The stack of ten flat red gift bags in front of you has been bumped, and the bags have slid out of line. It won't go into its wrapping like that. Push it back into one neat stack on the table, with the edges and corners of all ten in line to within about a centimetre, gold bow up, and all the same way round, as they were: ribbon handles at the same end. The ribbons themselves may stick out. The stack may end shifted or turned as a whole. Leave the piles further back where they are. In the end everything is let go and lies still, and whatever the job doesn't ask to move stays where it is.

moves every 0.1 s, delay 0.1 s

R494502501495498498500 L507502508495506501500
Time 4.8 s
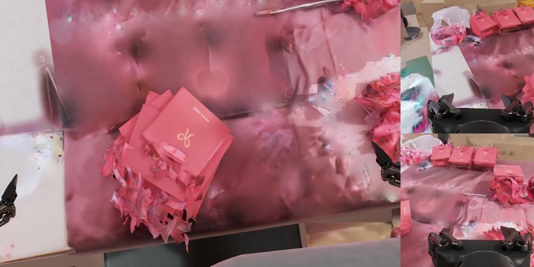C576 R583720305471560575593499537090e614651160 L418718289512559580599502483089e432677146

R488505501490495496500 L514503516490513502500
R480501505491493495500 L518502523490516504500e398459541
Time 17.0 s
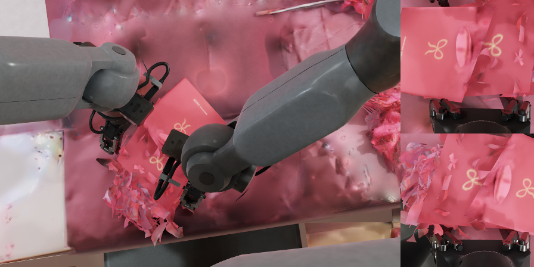C576 R501769292488599505542500591085e571631314 L469769314508599490441497420084e414627293

R531500501500489502500 L487500502500489498500
R537499511500486500500 L483499499501485500500
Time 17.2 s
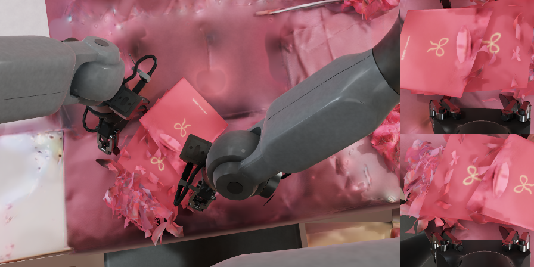C576 R504768292481598506536501593085e578630313 L468768314514598488445497416084e411628291

R538498518501484500500 L483498495500483500500
R530499514501491498500 L487499496500489501500
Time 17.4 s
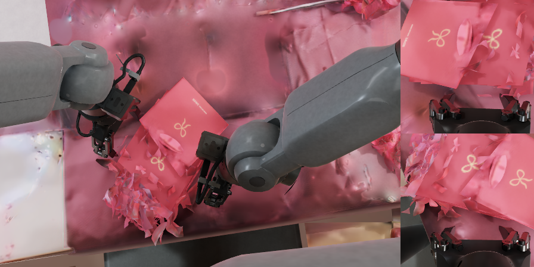C576 R509768294479598504524501597085e583626312 L465768313515598490455498411084e407628288

R525497519500491498500e503476496 L489498495501489500500
R524496523499486499500e500471495 L487496492501485500500
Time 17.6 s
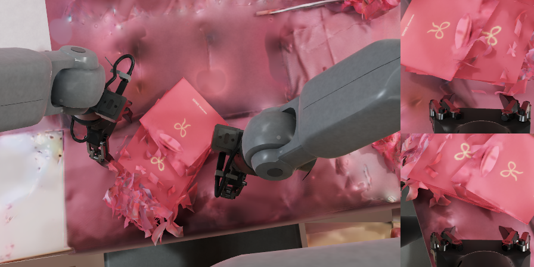C576 R514767297479598502517501599085e585621311 L463768312516598491463498407084e403628286

R523497526502490498500 L487497493500488501500
R518498527501489499486 L491497491500488500486
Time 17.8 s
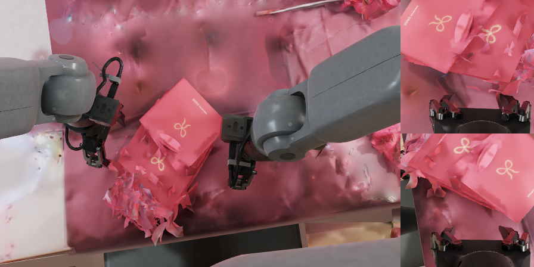C576 R518766302479598500507501600085e585616311 L461768309517598492472497404084e399628283

R516498529500484499486 L490497489501483500486
R515499528502491498490 L490499490500489500490
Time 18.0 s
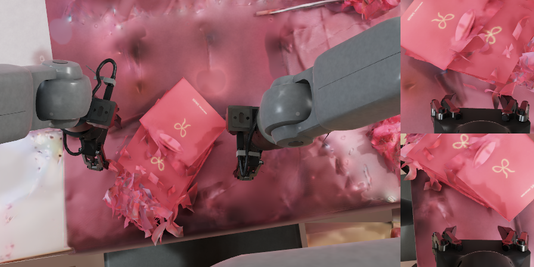C576 R520766306478598497496502600077e585613310 L459767308518598495482498402077e397629280

R510499525501490498500 L495500487500489500500
R507499525499484499500 L493500484501483500500
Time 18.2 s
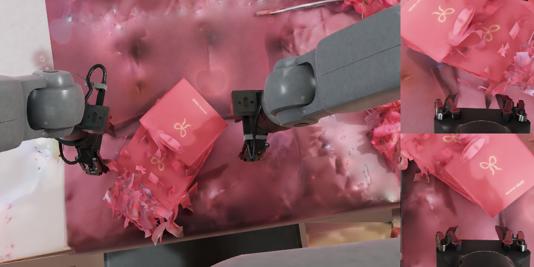C576 R521765311479598497489501599072e583611310 L458767305518598496490498400071e393629277

R505499536501482499500 L494501477500481500500
R502500535501482498500 L498500476500482500500e486503484
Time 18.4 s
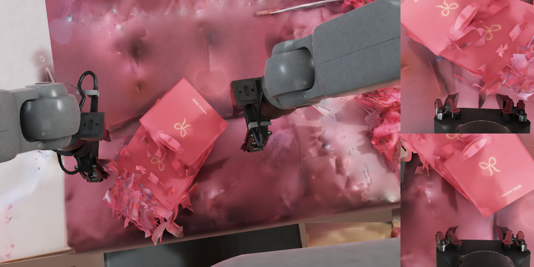C576 R521764317479598493476501597072e581609310 L457767302519598500504499400071e389631273

R498500531501482498500 L502500477500482499500e491502489
R495500527501482499500e490508504 L501501476500482500500
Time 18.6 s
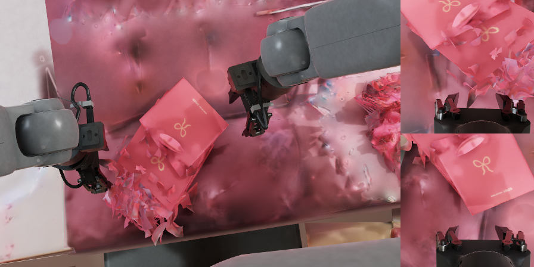C576 R520764323480598491463501593072e577609311 L458767297520598503518499402071e387632269

R494502522501482499500e494513504 L504502477500481501500
R489502520500483500500 L510502476500481500500
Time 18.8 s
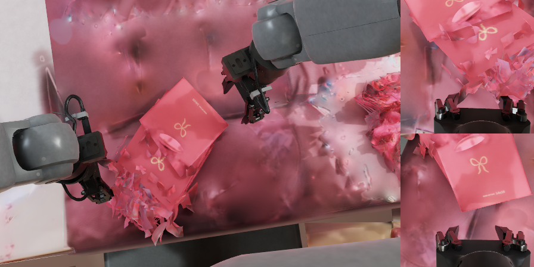C576 R519764328482598489450501586072e574610312 L458767293519598506531500405071e384634266

R488502516500483499500 L513502479500482499500e500509499
R487502514501483499500 L514502479500482500500e505506506
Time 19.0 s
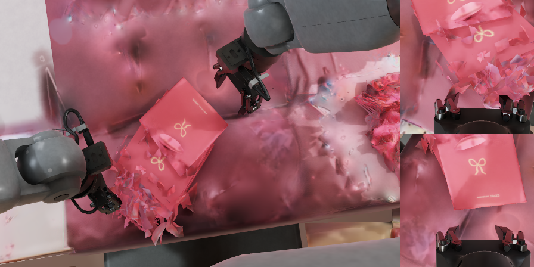C576 R516763332483598487439500579072e571612312 L461767288518598509545499411071e383638263

R486502508500485499500e494515504 L514502483500483501500
R487502504500488499500e500516503 L518503483499483500500
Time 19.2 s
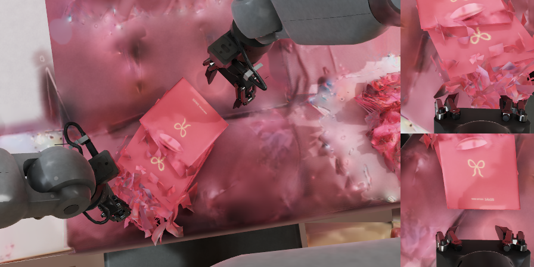C576 R513763334486598485429500571072e568614313 L464767285517598511557500418071e384640264

R487500496500495500500 L519503489500484500500e513512514
R491499490 L519503492501486500500e517506521
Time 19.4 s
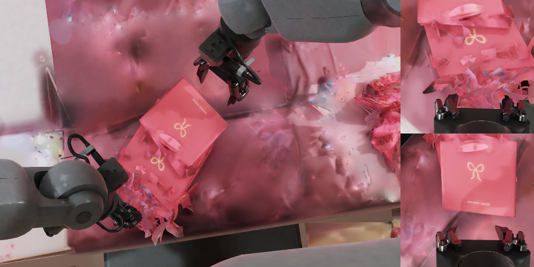C576 R510763335487598485424500565072e568616314 L468768282515598513567499426071e385644265

R490498486e507505500 L511503501500493501500
R489498486e510507500 L506503507
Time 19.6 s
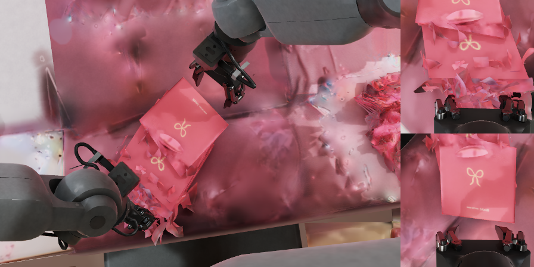C576 R508763333488598485424500565072e567617314 L472768281514598515574499432071e388645270

R488497484 L504502515e516488520
R488497482 L504502516e520483524
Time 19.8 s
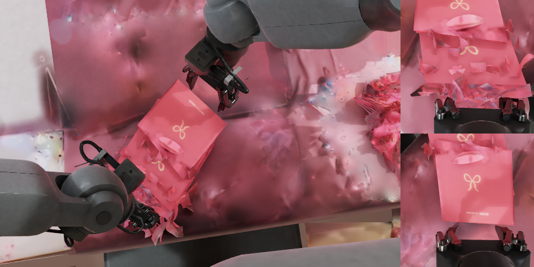C576 R505762330487598485424500565072e569618314 L474769282515598514574499433071e391645272

R487496483 L501501517
R486495484e506506500 L500502514
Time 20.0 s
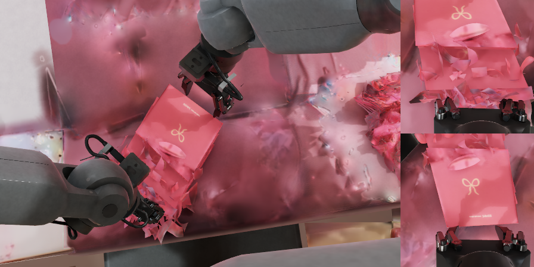C576 R502761327487598485424500565072e568618314 L476769285515598514574498433071e394642277

R488496485e509509500 L501501512e517485517
R489497484 L502500512e520482519
